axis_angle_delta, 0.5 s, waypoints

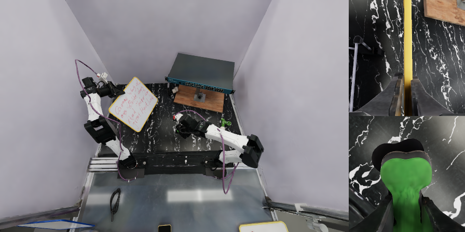R 176 -49 133, 34 44 -83, 74 -67 -6, 24. L 438 367 269, 68 -61 -40, -25 -70 67, 6. Camera -157 6 965, 49 0 -87, -1 -100 -1

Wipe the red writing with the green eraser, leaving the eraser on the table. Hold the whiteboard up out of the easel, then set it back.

right position: 2.7 3.3 9.7; rotation: 0.69 -0.51 0.51 15.4; gripper: 0.0
left position: -5.4 -7.1 1.4; rotation: -0.68 -0.41 0.60 4.1; gripper: 0.0
